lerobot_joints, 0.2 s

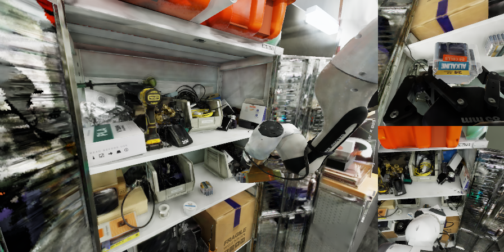R joints -7 16 -5 -127 -85 171 92, 625 -92 150, 52 -29 -80, 39 92 -7, 76. Camera 166 448 529, 86 -46 -22, -47 -88 1
{"j1.pos": -7.2, "j2.pos": 16.0, "j3.pos": -5.0, "j4.pos": -127.1, "j5.pos": -85.0, "j6.pos": 171.1, "j7.pos": 92.2, "grip.pos": 87}

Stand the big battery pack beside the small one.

{"j1.pos": -7.4, "j2.pos": 23.5, "j3.pos": -5.6, "j4.pos": -119.7, "j5.pos": -92.0, "j6.pos": 174.6, "j7.pos": 96.6, "grip.pos": 40}
